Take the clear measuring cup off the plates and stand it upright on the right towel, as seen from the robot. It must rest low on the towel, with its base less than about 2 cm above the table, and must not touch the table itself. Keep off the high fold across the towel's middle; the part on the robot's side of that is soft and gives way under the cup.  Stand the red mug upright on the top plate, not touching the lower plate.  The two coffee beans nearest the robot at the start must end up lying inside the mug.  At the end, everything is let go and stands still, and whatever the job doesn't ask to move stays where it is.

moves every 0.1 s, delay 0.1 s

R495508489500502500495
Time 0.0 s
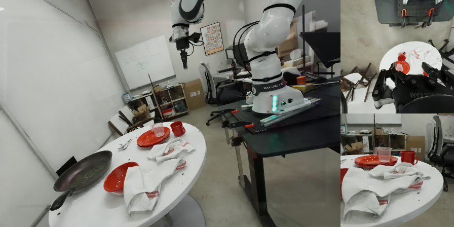C518 R526512456487599498488496401087e643426409

R490517477500504499495
R489519475500505499500
R487524468500506499495
R486526466499507499495
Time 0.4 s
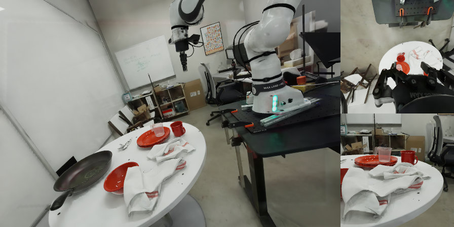C518 R523516450488599499485497401081e641426409

R487525467499506500500
R486526466499507500495
R485527464499507500495
R487525467499507500500
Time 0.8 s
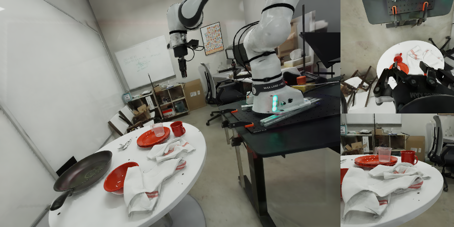C518 R519523441489599499479497402072e637424409

R486526465499507499495
R486527464499508499495
R487525467499507499500
R486526466499507499495
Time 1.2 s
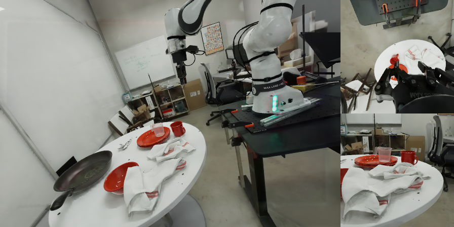C518 R515530431491600500473497404067e631423409

R486527465499508499495
R487525468499507499500
R487527466499508499495
R486528464499508499495
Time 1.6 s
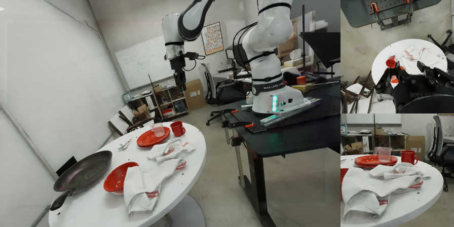C518 R511538421492600500467498406061e623421409

R487525467499507499500
R486526466499507499495
R484526465499508499495
R484523467499507499500
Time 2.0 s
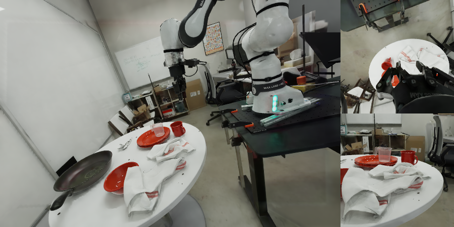C518 R508545411493600501461498408052e615420409

R482524465499508499495
R481525464499508499495
R482524467499507498500
R482525466499507498495
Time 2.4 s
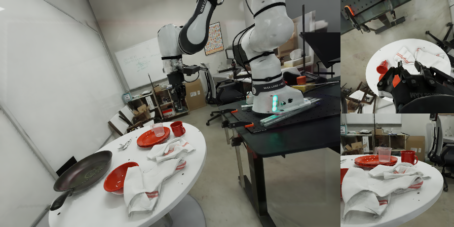C518 R504552401494600501455498411047e605420408

R481526466499507498495
R482524469500507499500
R481526467500507498495
R481527466500507498495
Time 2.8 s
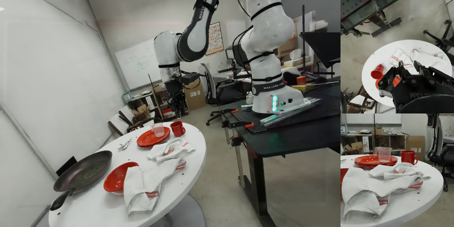C518 R500559391496600500450498414041e594422408

R482525468500506498500
R481526467500506499494
R481527465500507499494
R482525468500507499500
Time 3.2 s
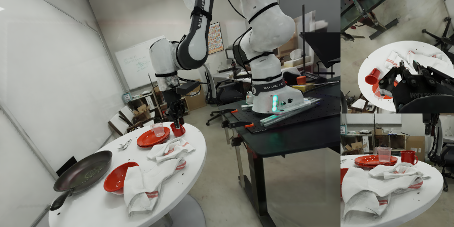C518 R496566382497600500444499417031e583425407

R482527466500507498491
R481528465500507498491
R482526469500506498493
R483531471501507499500
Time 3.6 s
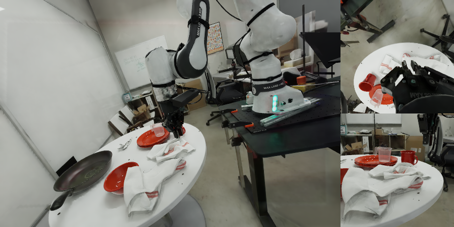C518 R492574371499600500439499420022e573430405

R484534475501507499500
R485534479501506499500
R488526486501504499500
R490524492
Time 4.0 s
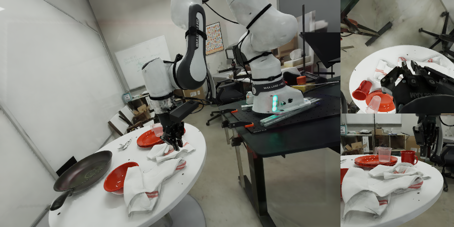C518 R490582364501600500435500424022e564435402

R492521496
R494519498
R495517498
R496515498
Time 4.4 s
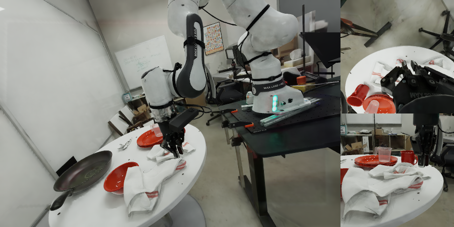C518 R488589363502600500435501424022e559440401

R496513499
R496512499
R496511499
R496511499
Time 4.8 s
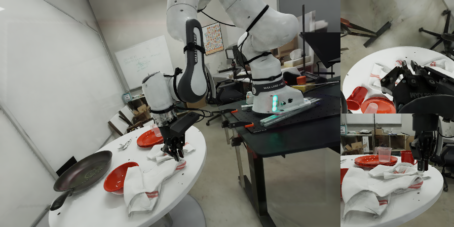C518 R488592362502600500435501424022e557442400

R497509500
R497506500
R498503501
R498501501
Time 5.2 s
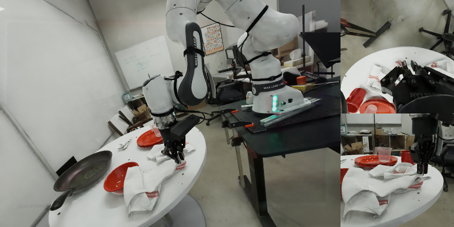C518 R488593362502600500435501424022e556443399

R498501501
R498501501
hold
hold
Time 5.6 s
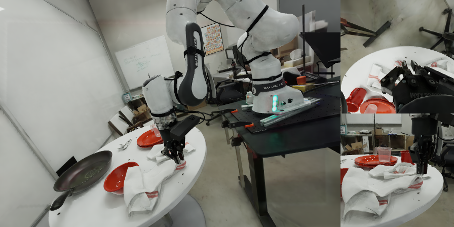C518 R487593362501600500434501425022e555443399

hold
hold
hold
hold
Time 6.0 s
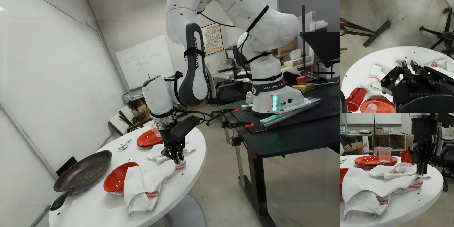C518 R487594362501600501434501425022e555444398

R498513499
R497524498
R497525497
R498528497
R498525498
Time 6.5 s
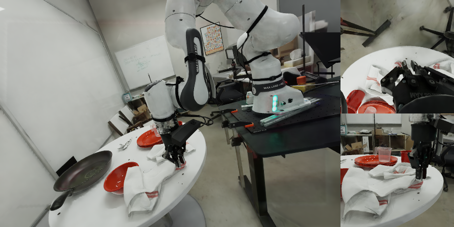C518 R487600362501600501434501425022e552447397

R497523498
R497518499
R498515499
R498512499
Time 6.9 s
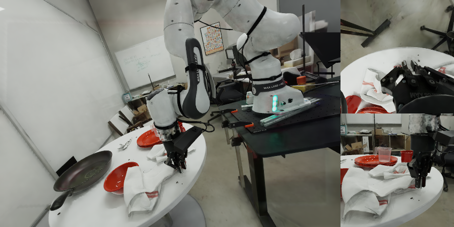C518 R487606362501600501434501425022e549451396

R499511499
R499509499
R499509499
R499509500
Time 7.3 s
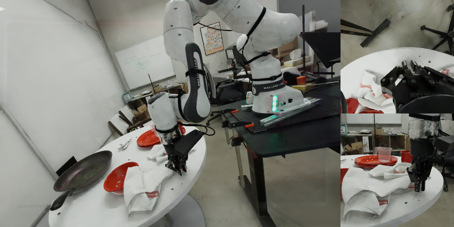C518 R486609361501600501434501425022e547453395

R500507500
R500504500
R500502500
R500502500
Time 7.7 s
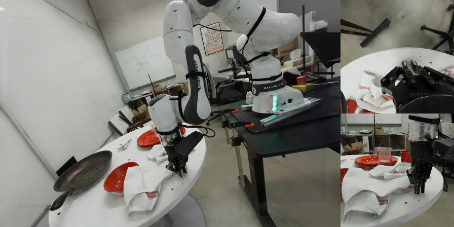C518 R486610361500600501434501425022e547453395

R500502500
R500502500
R500502500
R500502500
R500502500
R500502500
R500502500
R500502500
R500502500
R500502500
R500487500
R500472500
R497458495
R495446492
R490452483
R488464478
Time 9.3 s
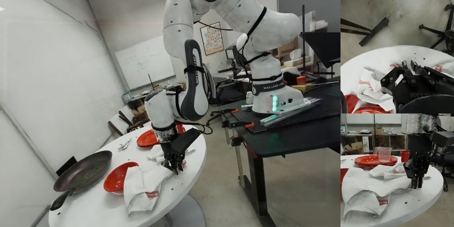C518 R481600358498600501435499424022e549451394

R487478476
R493488483500501497500
R494493484499501497500
R495496485499501497500
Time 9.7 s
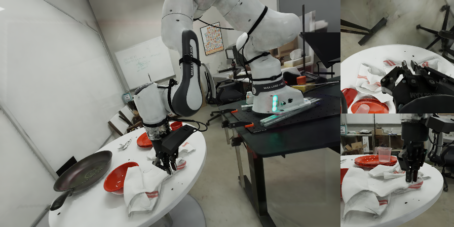C518 R477597353498600501435499424022e550450393

R495497486499501497500
R495496487500501497500
R497496488500501497500
R497495489500501496500
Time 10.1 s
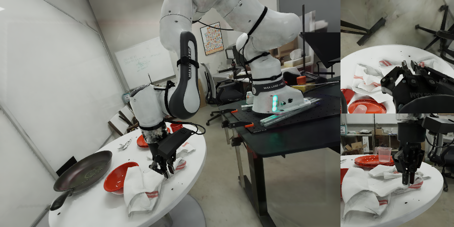C518 R474597349498600501435499424022e549452392

R498495490499501496500
R498494490499501497500
R499494491499501497500
R501495493499501497500
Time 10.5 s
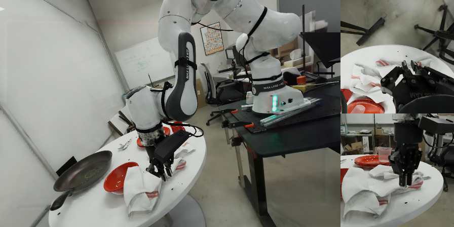C518 R472597348497600501435499424022e548453391

R503494494500501497500
R505494496500501496500
R505494497500501496500
R505494498499501497500
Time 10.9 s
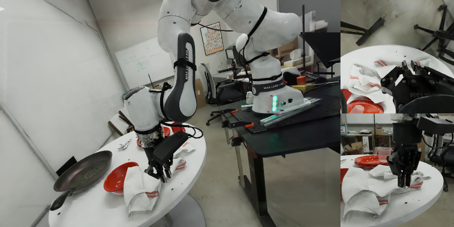C518 R472597347498600501435500424022e548454390

R505494498499501497500
R505494498
R504494499
R503495500
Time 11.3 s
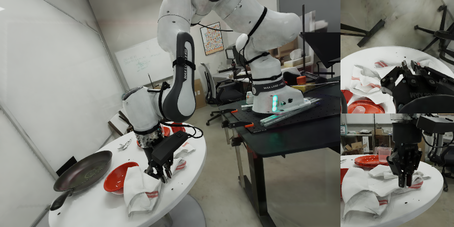C518 R473597346500600501433501426022e548454390

R502496502
R502496503
R502497503
R502498502
